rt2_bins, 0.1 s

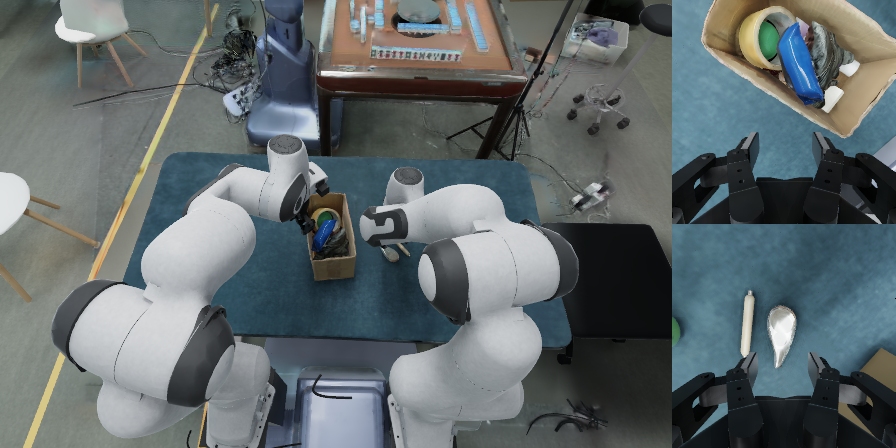R 458 -158 95, 1 1 -100, -75 66 0, 48. L 415 117 237, 1 1 -100, -72 -69 -2, 51. Camera -114 -19 1136, 51 3 -86, 6 -100 0

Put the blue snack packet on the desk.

0 128 128 128 128 129 128 111 132 121 124 128 128 137 102
